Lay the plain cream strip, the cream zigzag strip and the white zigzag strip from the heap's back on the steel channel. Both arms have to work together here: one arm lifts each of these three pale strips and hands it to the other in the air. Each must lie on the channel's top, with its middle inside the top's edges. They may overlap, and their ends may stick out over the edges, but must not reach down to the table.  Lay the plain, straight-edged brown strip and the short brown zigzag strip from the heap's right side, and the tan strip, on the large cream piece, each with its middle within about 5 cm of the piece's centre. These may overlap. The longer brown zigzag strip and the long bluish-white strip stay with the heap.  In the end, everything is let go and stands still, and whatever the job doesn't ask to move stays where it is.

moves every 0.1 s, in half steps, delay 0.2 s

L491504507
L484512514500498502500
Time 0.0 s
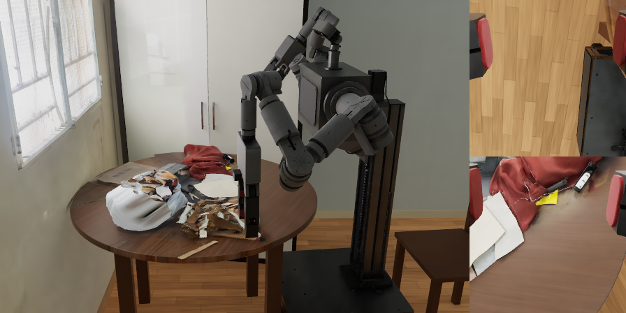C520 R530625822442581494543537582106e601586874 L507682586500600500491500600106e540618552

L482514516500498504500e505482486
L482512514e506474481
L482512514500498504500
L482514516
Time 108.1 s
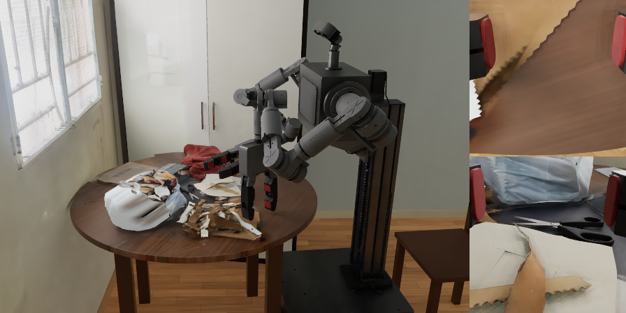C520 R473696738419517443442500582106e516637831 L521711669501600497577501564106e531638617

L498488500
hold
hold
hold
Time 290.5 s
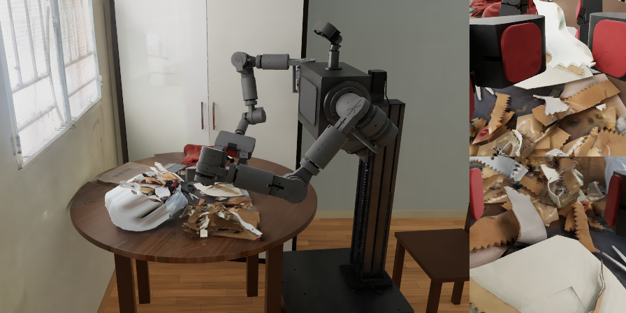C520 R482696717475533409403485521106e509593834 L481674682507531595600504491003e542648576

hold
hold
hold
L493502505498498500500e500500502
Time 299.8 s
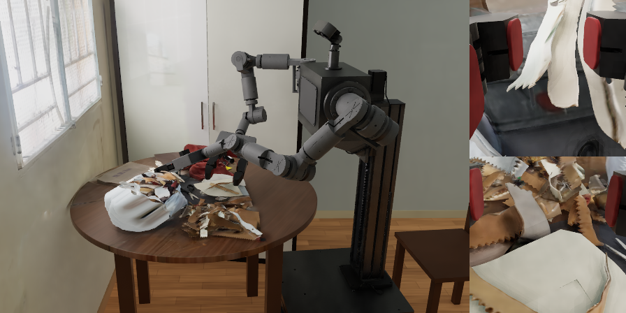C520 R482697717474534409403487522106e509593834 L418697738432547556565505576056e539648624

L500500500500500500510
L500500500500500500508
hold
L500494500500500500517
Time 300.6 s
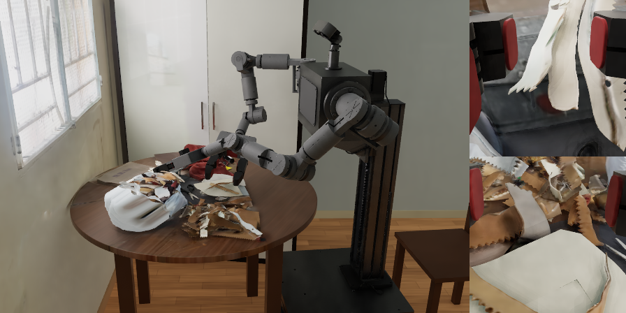C520 R482697717474534409403487522106e509593834 L418695738432548556565504576082e538647624

L515440492498500500518
L509464495e500500500
L502494498e508508505
L502504500
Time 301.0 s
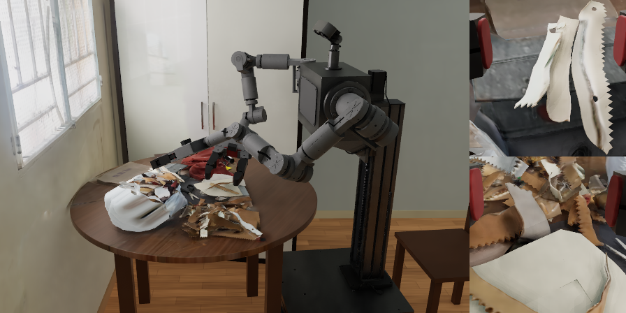C520 R482697717474534409403487522106e509593834 L421683738432547556566506575106e536646621

hold
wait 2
L498498496e499500494
L500490482498504502500e492498481
L503480468494508503500e486494464
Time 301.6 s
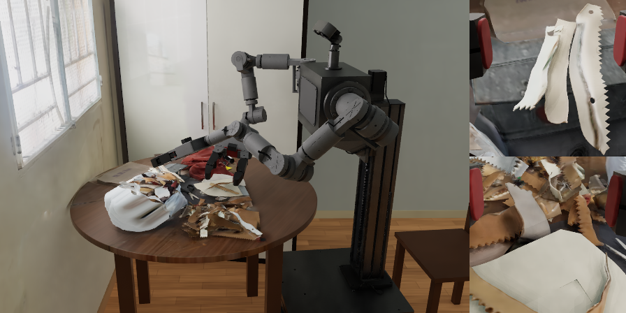C520 R482697717474534409403487522106e509593834 L421684737432548556565505576106e537646621

L509470457490512503500e479486452
L521462450485516504500e476480441
L538456448481522506500e475474431
L556454448479530506500e476468423
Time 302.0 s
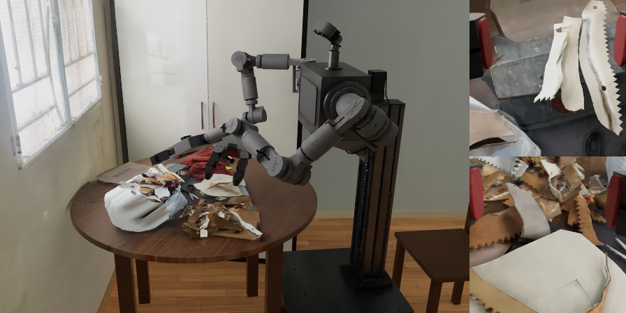C520 R482697717474534409403487522106e509593834 L423679730435549558570511570106e534644613

L576452450479534508500e479462417
L596456452477538510500e483458416
L610464453475542511500e486454420
L615470454475542511500e492456427
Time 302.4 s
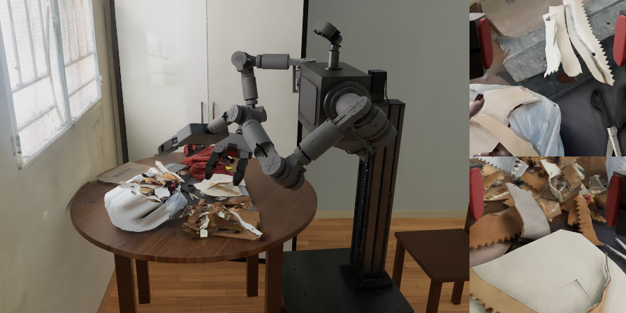C520 R482697717474534409403487522106e509593834 L436668719445555563583526549106e529638597

L614478454477538512500e497458435
L601488458479534510500e500464446
L578496466483526506500e502472460
L546498479492514503500e503484476
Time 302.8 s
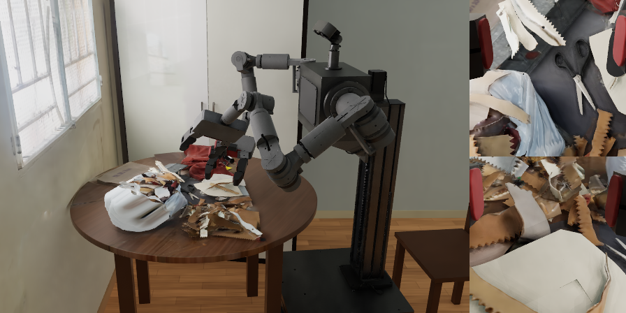C520 R482697717474534409403487522106e509593834 L461663710460563567590540517106e528629582

L517500490498506502500e501494488
L502500498
hold
hold
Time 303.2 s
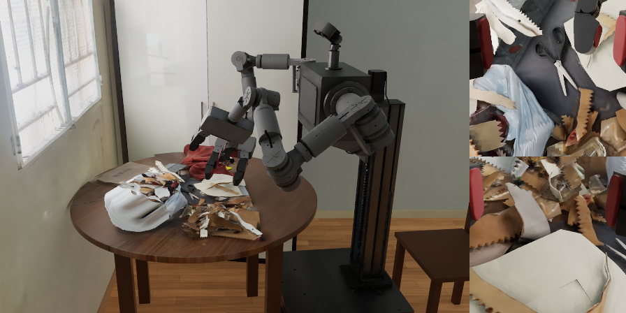C520 R482697717474534409403487522106e509593834 L469663705465566566590543505106e528626577

hold
L501508494500500496500e504508496
L500532478505498488500e516530486
L500560458512498479500e536556468
L500582440517498472500e553574457
L503588430523494468500e569582455
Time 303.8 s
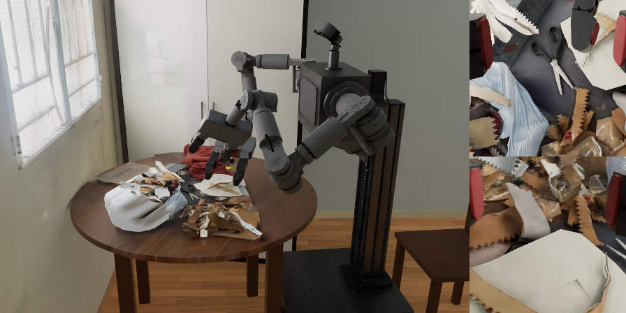C520 R482697717474534409403487522106e509593834 L469669701470565569593535507106e533632573

L504584422527492471500e581580452
L501576416529488475500e585570455
L497562417526486481500e582558462
L495546429521488488500e567540473
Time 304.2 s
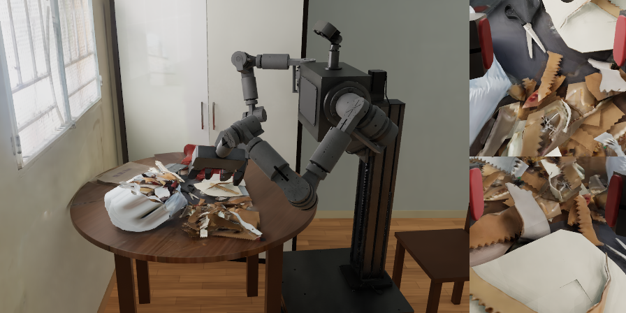C520 R482697717474534409403487522106e509593834 L469684687478558578598515515106e545646565

L496528457513492493500e542522482
L500512484504496496500e517508494
L500502496
hold
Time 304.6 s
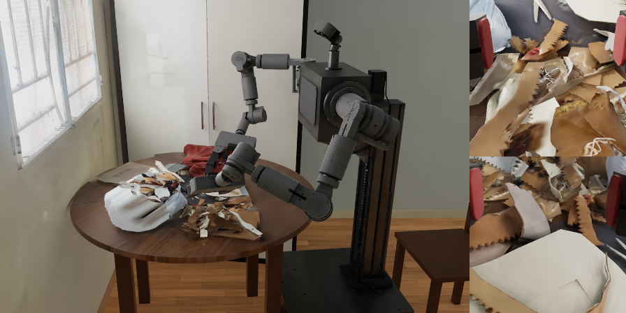C520 R482697717474534409403487522106e509593834 L468694674477551583597505524106e557654560

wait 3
R494500499e500496498
R479498494506502501500e499482490
R461496488510504501500e498464482
R445492484514506501500e499452474
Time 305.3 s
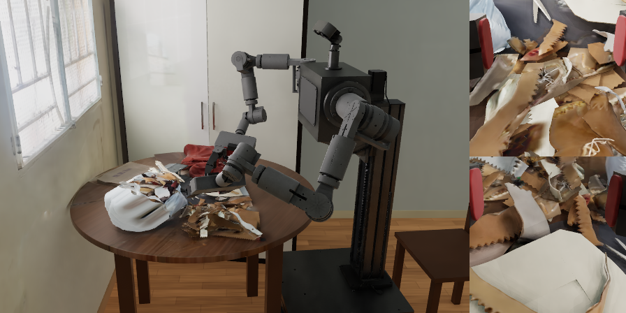C520 R481697717474535410404487523106e509592833 L468693674477550583597505524106e557654560

R444492482518508500500e502436466
R450486481520508498500e506426460
R463486484523506496500e515420457
R481486488523504494500e521416454
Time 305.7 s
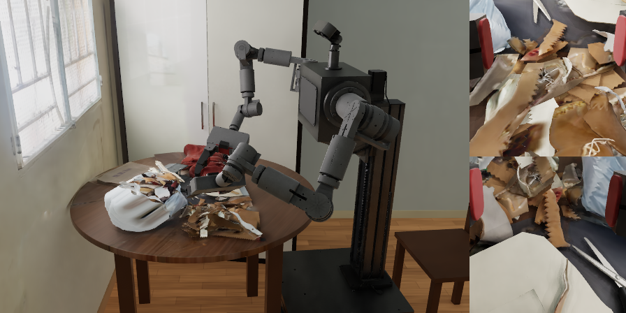C520 R470696714470545416405484526106e509580828 L468693674477550583597505524106e557654560

R501486494523504492500e529416455
R518488500523504490500e537418458
R532492505523502488500e540424460
R539494510521500488500e540434464
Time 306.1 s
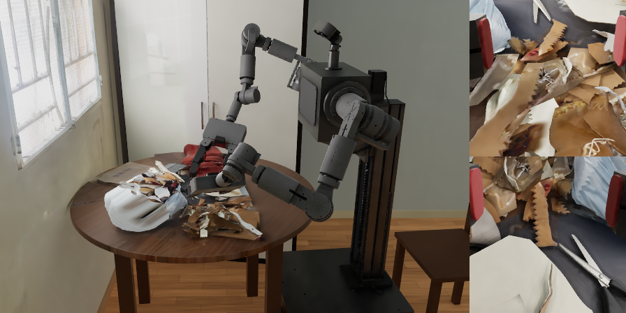C520 R468693712469560426405484526106e514563818 L468693674477550583597505524106e557654560

R541496514517500490500e537448470
R535500514513502493500e529462477
R521500508508502497500e518478486
R508500503e507492495
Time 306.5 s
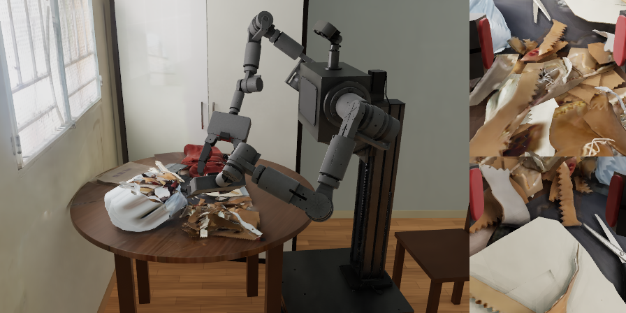C520 R476692714474572436404488525106e521551812 L468693674477550583597505524106e557654560

hold
hold
hold
hold
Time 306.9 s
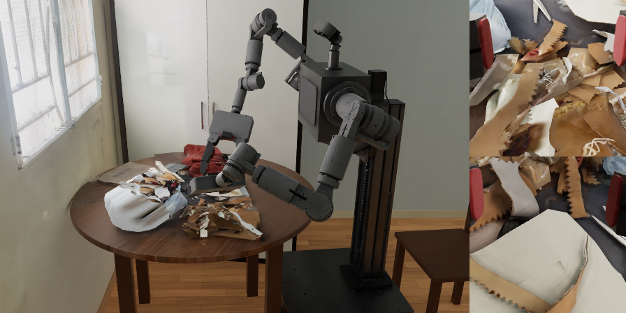C520 R478692715475574438404488525106e523549810 L468693674477550583597505524106e557654560

R494504499500502496500e495506508
R482514496499510488500e484520514
R471524491496520477500e474536517
R471530487492528465500e465550522
R478528482489532455500e463560526
R484522476487532450500e465564528
